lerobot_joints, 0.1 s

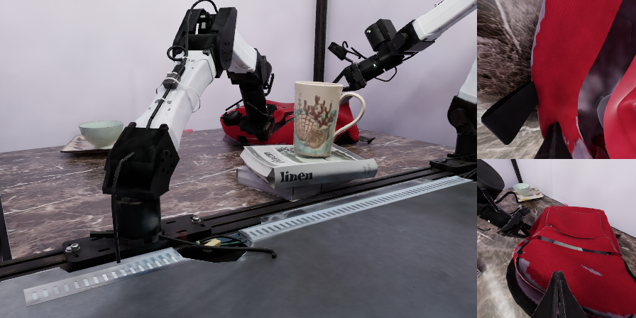R joints 7 74 41 -3 -32 -23, 355 -287 159, 65 58 -50, 68 -74 3, 4. L joints -51 146 124 -34 1 -80, 398 -83 27, 34 -45 -83, 38 -74 56, 0. Camera -552 563 269, 83 -49 -25, -51 -86 -1
{"right_j1.pos": 6.7, "right_j2.pos": 73.6, "right_j3.pos": 40.8, "right_j4.pos": -3.1, "right_j5.pos": -32.0, "right_j6.pos": -23.5, "right_grip.pos": 4, "left_j1.pos": -50.6, "left_j2.pos": 146.3, "left_j3.pos": 124.2, "left_j4.pos": -33.6, "left_j5.pos": 0.9, "left_j6.pos": -79.6, "left_grip.pos": 0}

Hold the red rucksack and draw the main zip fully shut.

{"right_j1.pos": 5.6, "right_j2.pos": 74.4, "right_j3.pos": 41.5, "right_j4.pos": -6.9, "right_j5.pos": -33.2, "right_j6.pos": -24.9, "right_grip.pos": 0, "left_j1.pos": -50.3, "left_j2.pos": 146.6, "left_j3.pos": 124.3, "left_j4.pos": -35.8, "left_j5.pos": 0.2, "left_j6.pos": -79.4, "left_grip.pos": 0}
